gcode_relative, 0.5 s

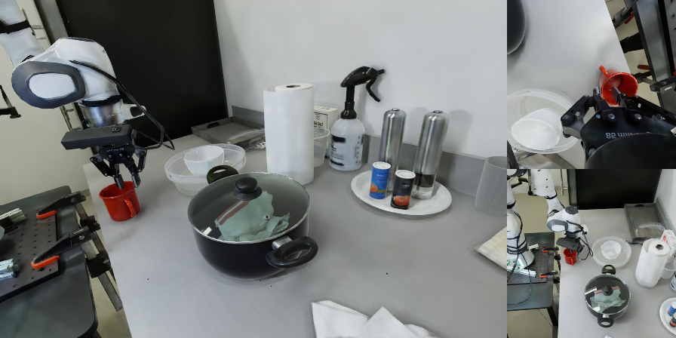R 329 16 94, -1 1 -100, -86 51 1, 35. Camera 256 -669 390, 52 74 -44, 79 -61 -9

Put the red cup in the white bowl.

G91 G1 X0.0 Y0.1 Z-2.2 A0.0 B-0.2 C0.0 S0.0
